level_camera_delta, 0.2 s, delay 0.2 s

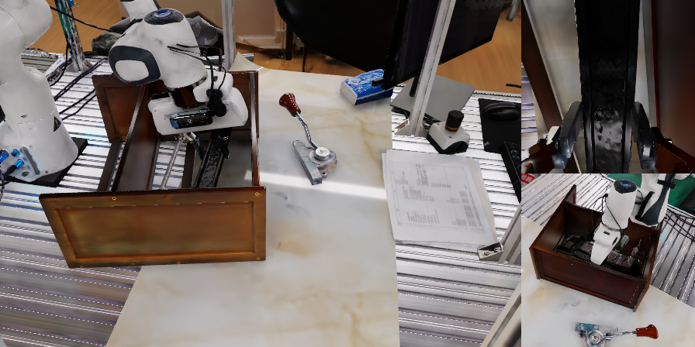R -105 687 835, 21 98 -3, 97 -21 -12, 45. Camera 782, 0 67 74, 100 0 0

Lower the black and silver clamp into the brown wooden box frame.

R496533502500499506455
